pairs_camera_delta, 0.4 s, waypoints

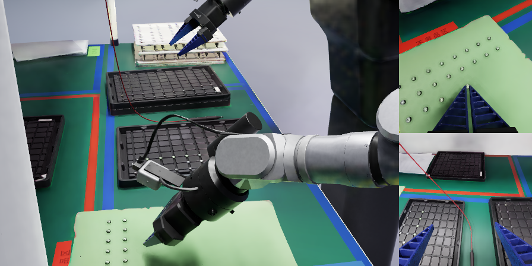R -61 -229 1342, -78 62 5, -27 -41 87, 103. L -94 198 928, -66 53 53, 35 -41 84, 7. Camera 616, 0 -90 -44

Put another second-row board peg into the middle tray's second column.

R: position x=+0 y=+0 z=+0 | L: position x=+21 y=-88 z=+137 rotation rx=+0.1 ry=+19.1 rz=+9.2 grip=-7
